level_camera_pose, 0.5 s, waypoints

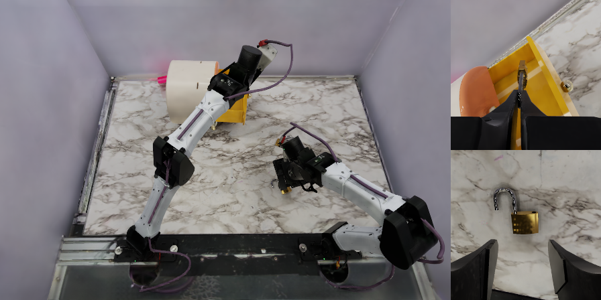R 225 892 372, -13 92 38, 96 2 29, 57. L 65 693 693, 23 43 87, 79 44 -42, 4. Camera 962, 0 87 49, 100 0 0
R556723343487592538596502529057 L516673423523543587579544458004

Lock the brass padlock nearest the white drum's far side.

R557724343489590541596500527058 L515673424518541589581545462000
